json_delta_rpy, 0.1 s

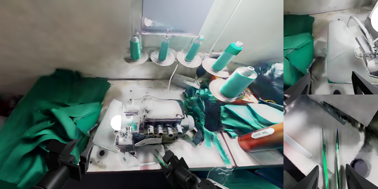R 452 -14 16, 48 42 -77, 66 -75 -1, 38. L 504 304 188, 83 -22 -51, -25 -97 0, 59. Camera 426 116 619, 56 -5 -83, -2 -100 4

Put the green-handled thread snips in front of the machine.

{"right": {"position": {"x": -1.5, "y": -1.4, "z": 4.2}, "grip": 0.44}, "left": {"grip": 0.67}}
